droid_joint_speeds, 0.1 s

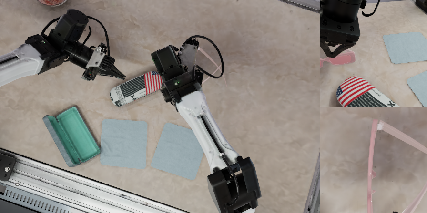R joints 43 133 113 -54 21 36, 416 -93 67, 42 -9 -90, 5 -99 12, 29. L joints -24 116 70 -3 65 46, 343 78 122, -12 -94 -33, -99 13 0, 0. Camera 165 -94 1125, 13 4 -99, 31 -95 0

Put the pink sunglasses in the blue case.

[-0.01, 0.00, 0.02, -0.01, -0.01, -0.02, 0.68, 0.00, 0.00, 0.00, 0.00, 0.00, 0.00, 1.00]
